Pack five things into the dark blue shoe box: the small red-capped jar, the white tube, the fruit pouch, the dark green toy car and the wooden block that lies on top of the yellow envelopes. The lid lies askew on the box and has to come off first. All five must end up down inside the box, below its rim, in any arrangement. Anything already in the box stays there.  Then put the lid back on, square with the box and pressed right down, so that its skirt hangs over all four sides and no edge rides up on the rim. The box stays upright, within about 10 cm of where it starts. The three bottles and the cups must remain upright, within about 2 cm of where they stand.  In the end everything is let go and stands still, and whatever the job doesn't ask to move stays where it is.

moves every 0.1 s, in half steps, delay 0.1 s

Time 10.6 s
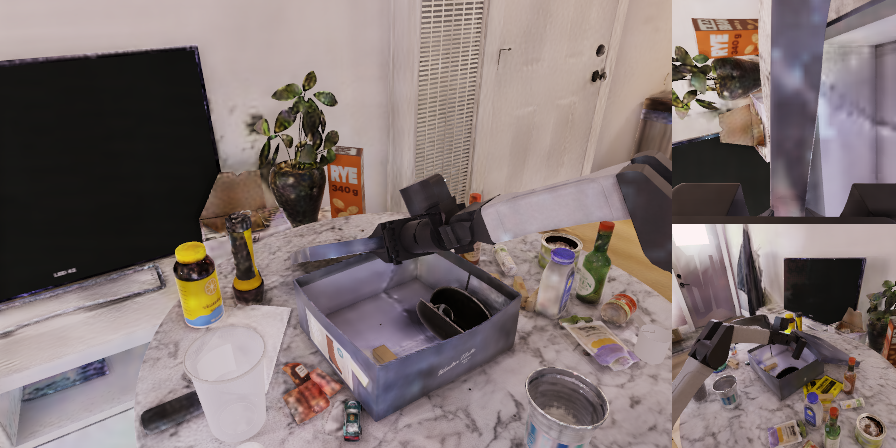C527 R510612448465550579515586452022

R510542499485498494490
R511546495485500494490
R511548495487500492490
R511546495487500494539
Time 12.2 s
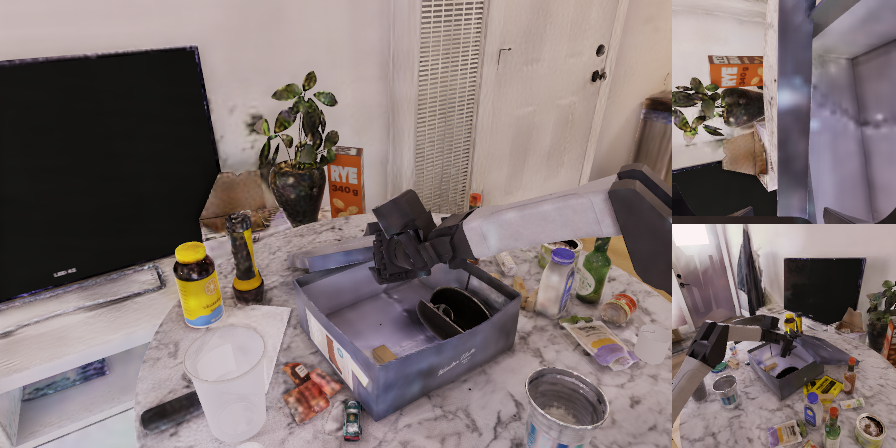C527 R509614443486547587513588455061

R513496506506508497500
R511496507506508497500
R509498505504506498500
R508498503504504498500
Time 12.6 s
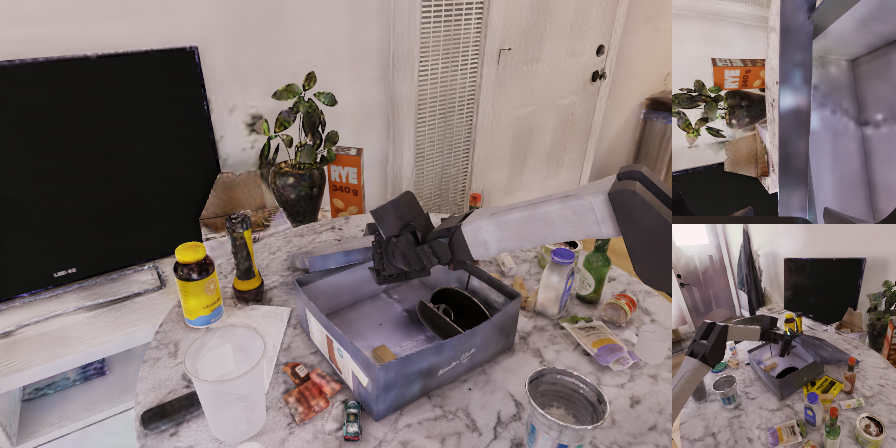C527 R509613443489545588512589456061

R504498501
hold
hold
hold
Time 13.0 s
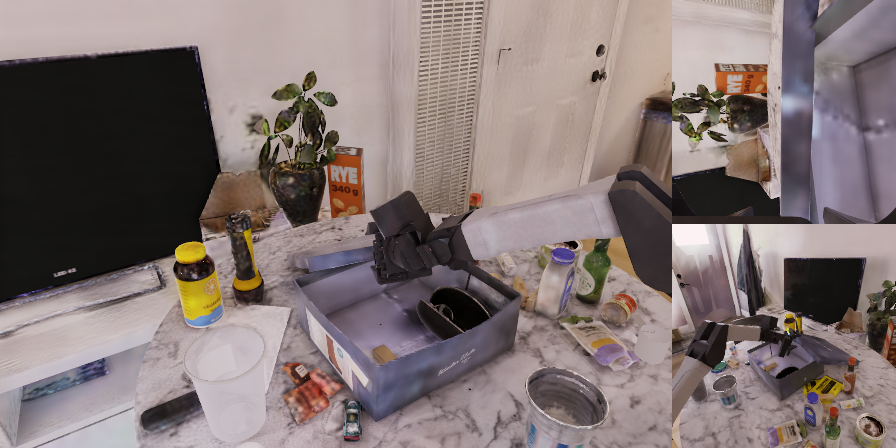C527 R510613443491544589512589457061

hold
R502484484
R506470471500500500500
R503442457505492495500
R490392451512482496500
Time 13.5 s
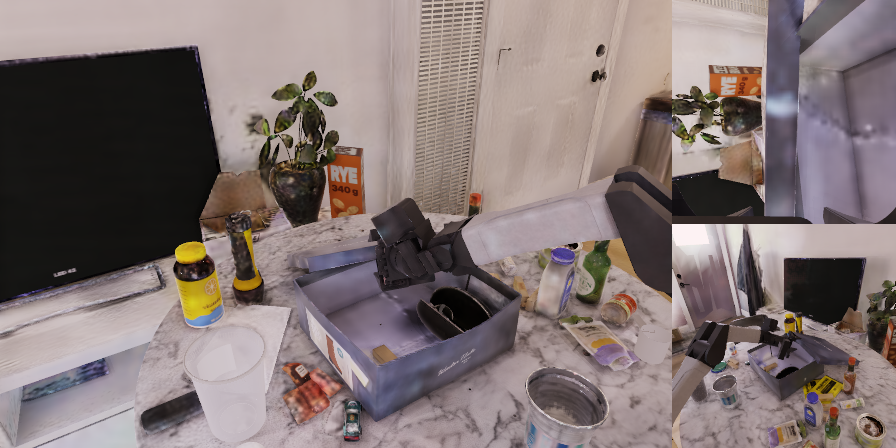C527 R513618442493547588515588455061

R505344441523462489500
R526318438530444480500
R573342442532432464500
R599372451532424454500
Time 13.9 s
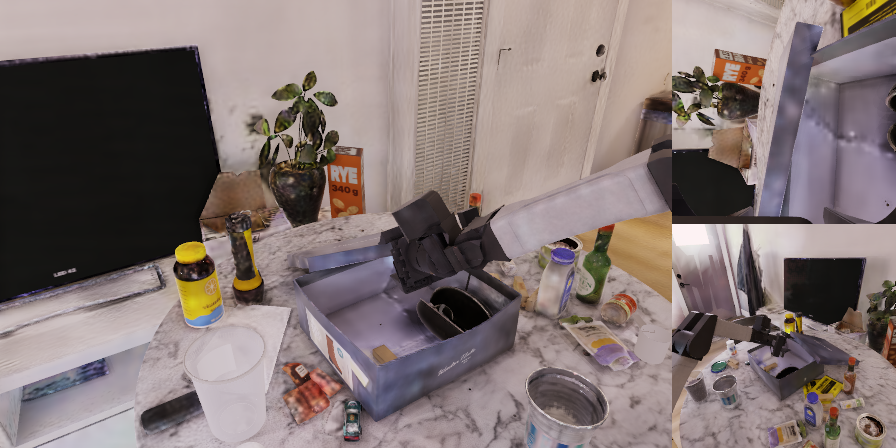C527 R518610431485546588535585461061

R627414466531420444500
R639446468528418436500
R636460462528414436500
R631466453528412436500
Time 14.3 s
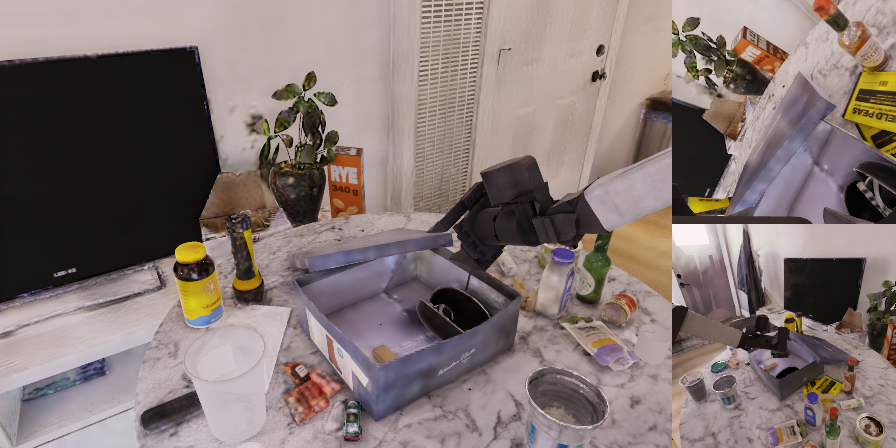C527 R543603427471546584567572483061

R629468451529410440505
R631472453531412444505
R636484457529418446506
R638502456527422446500
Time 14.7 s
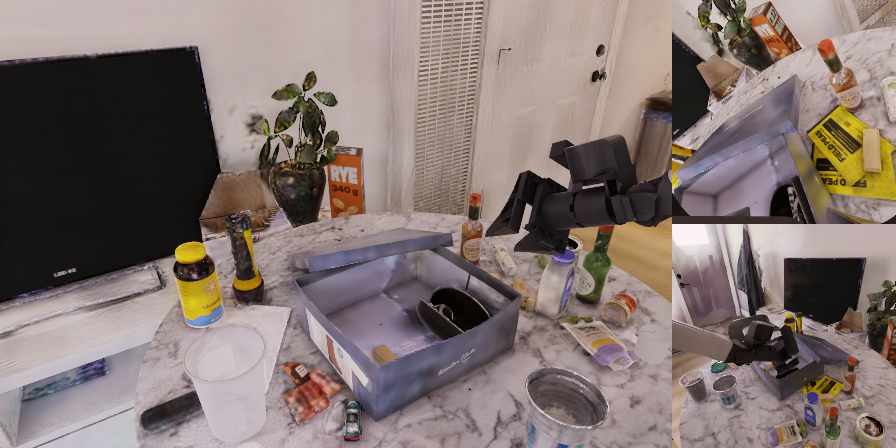C527 R569601424458549576586549516066

R636520459524428449505
R634532461522432453500
R633546465521438457500
R629552469521444461500
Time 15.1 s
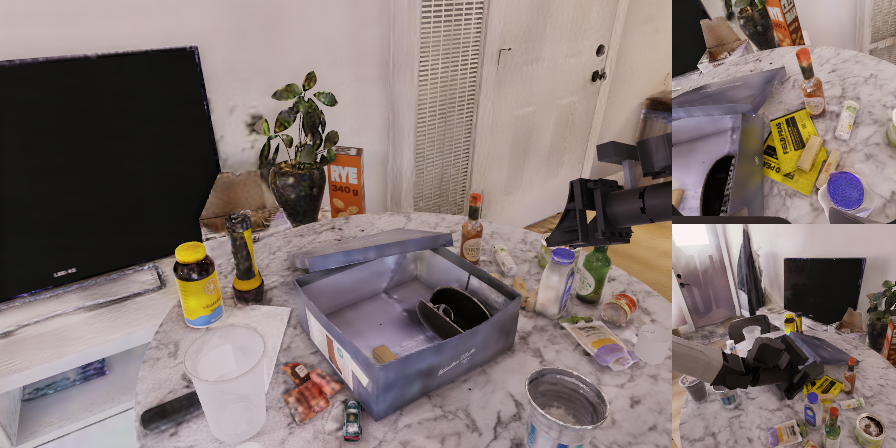C527 R595605423452553570587525542070

R620560475518452465500
R613570482514456470500
R599582485505464477500
R589590483500470482500
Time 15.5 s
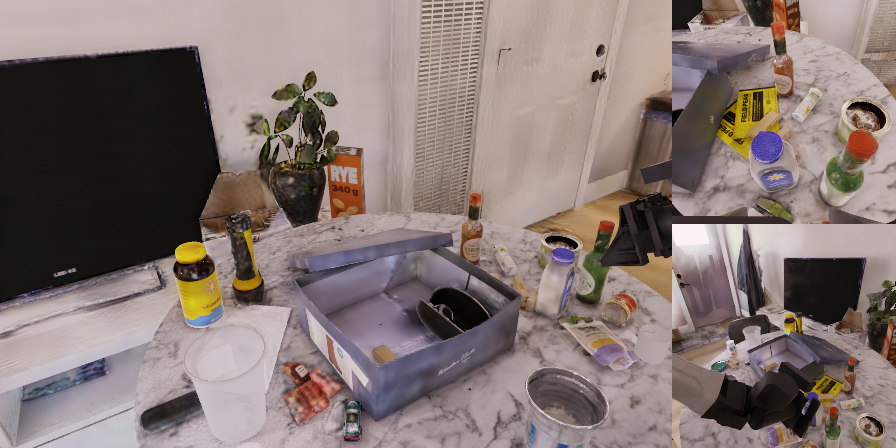C527 R619615423451556567583505556070

R575578484495480491500
R565564490494488497500
R536532495496490501500
R512504500502490502500
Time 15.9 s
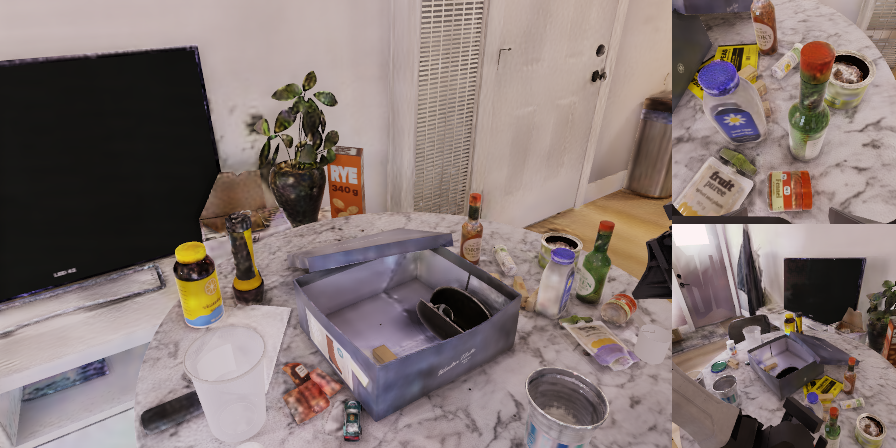C527 R634630420453563562581504558070

R493480509506490501500
R487474512508490503500
R489474511506492503500
R489474511506492503500
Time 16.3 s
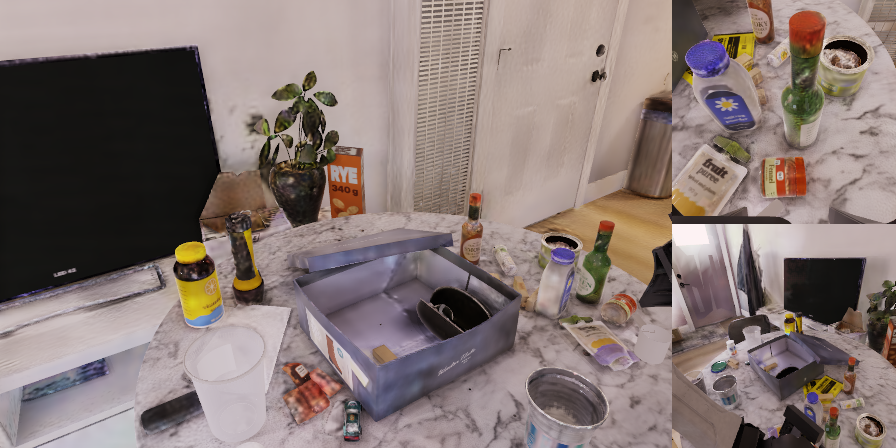C527 R636632420452563561580504559070

R491478509504494501500
R492484503
R494492497
R496492497
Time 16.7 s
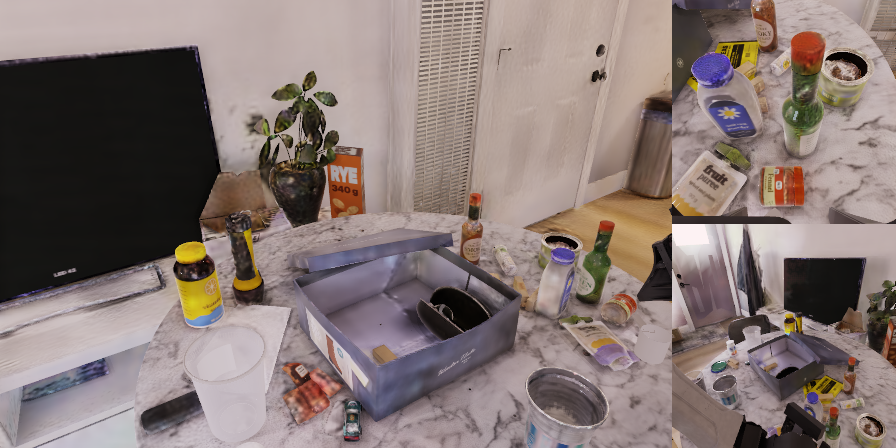C527 R635630421450562561579503561070

R498492500
R500490502
R501490504
R501492504
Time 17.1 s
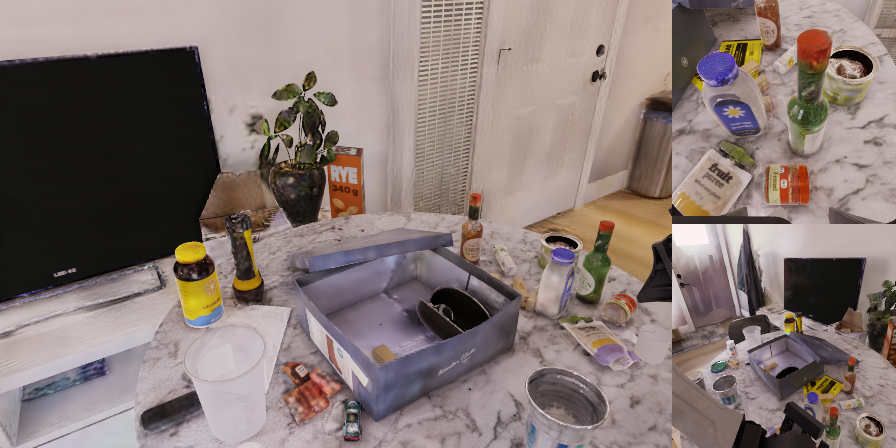C527 R635630421449562560579504562070

R501498504
hold
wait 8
R492528513490502497500
R481554525479502495500
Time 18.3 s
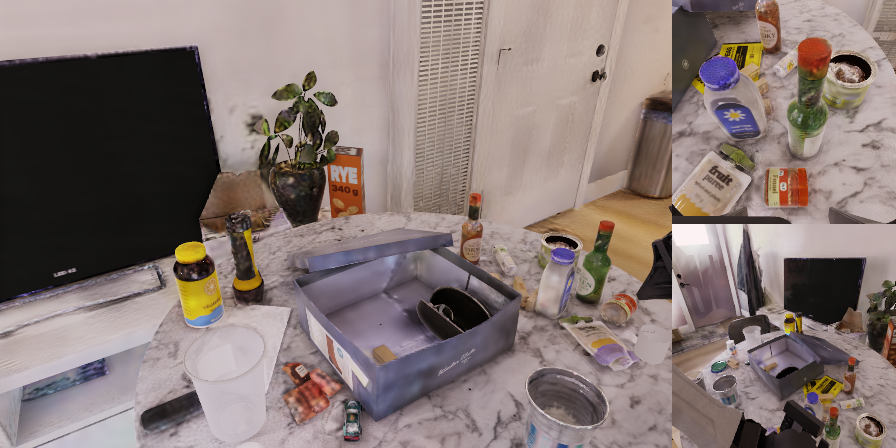C527 R635629421450561561578503562070

R472570534479500495500
R471580524477500497500
R483578506482504500500
R492568503488504500500
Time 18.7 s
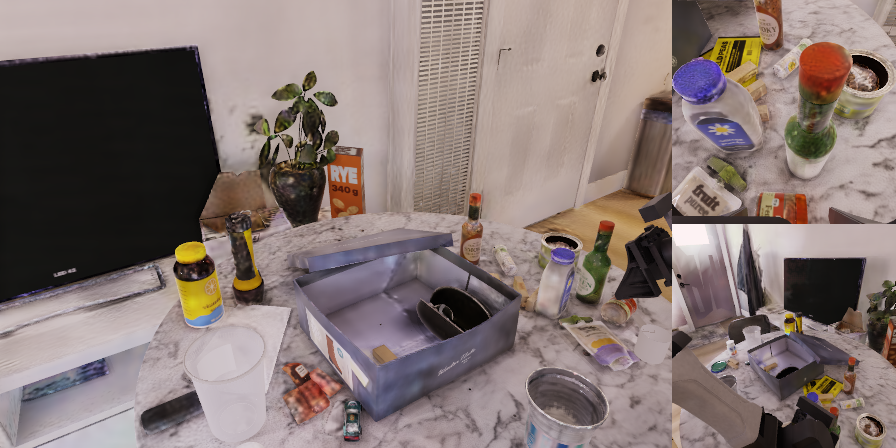C527 R629635428449565556576504565070

R498562498490504501500
R496560499490504501500
R496546499492504501500
R498534498494502501500
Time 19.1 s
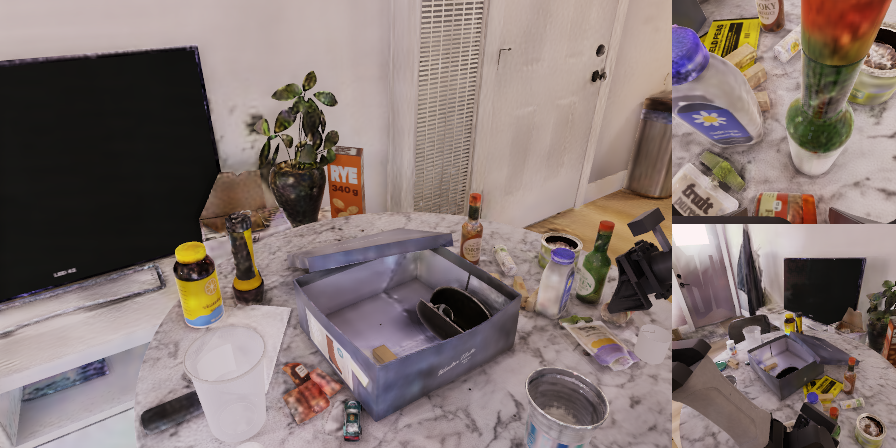C527 R628643428449568553577507564070

R502522500
R504518501
R504520498
R503522496
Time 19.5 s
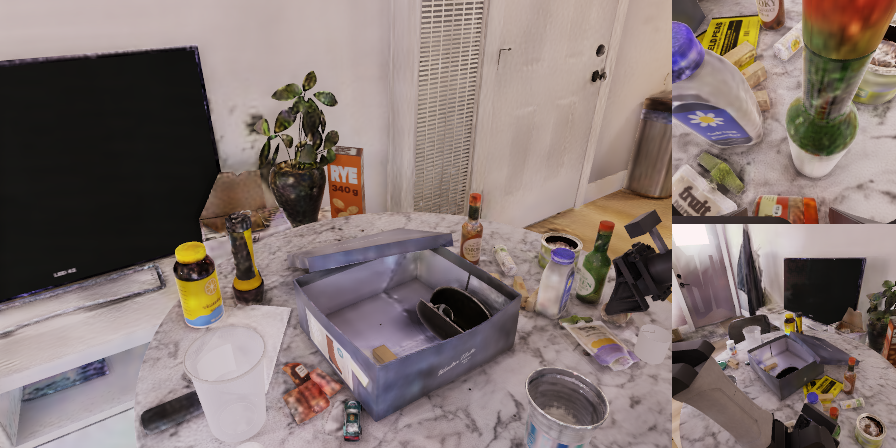C527 R628644428449568553576507564070

R503520494
R503514494
R504504498
hold
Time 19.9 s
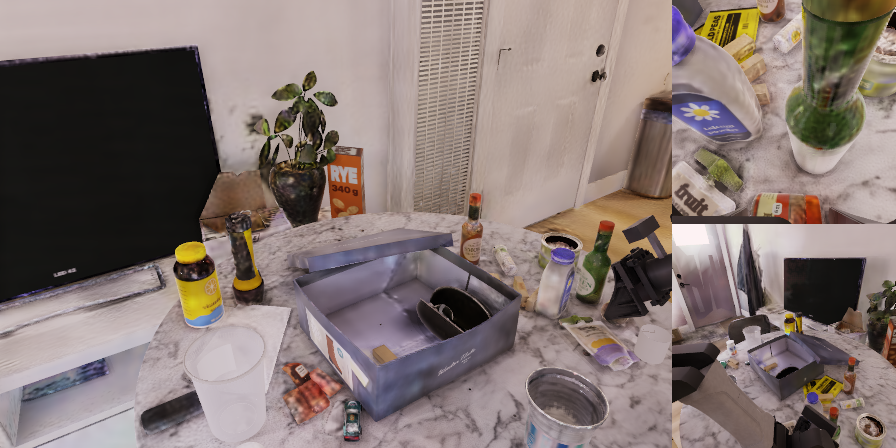C527 R628646428449569552577509564070

hold
R502502498500502500460
R500502498500502500460
R499502496500500500460
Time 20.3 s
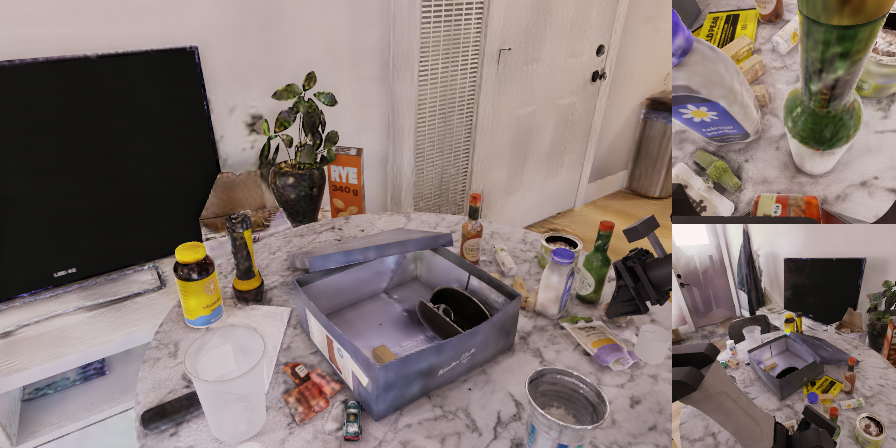C527 R628646428450568553577508563050

R499502496498500500460
R499502494498500500460
R497502494498500500460
R497502494
